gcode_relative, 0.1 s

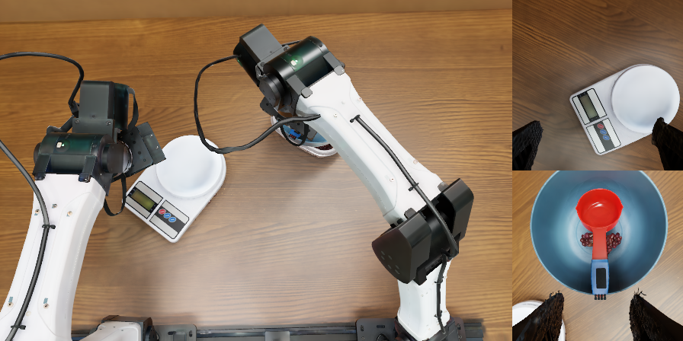R 383 -52 211, 30 -18 -94, -58 -81 -3, 49. L 309 261 206, 36 17 -92, 43 -90 0, 88. Camera 31 28 897, 34 0 -94, -3 -100 -1

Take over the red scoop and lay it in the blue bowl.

T1 G91 G1 X0.0 Y0.0 Z0.0 A0.0 B0.0 C0.0 S49.6
T2 G91 G1 X0.0 Y0.0 Z0.0 A0.0 B0.0 C0.0 S89.6
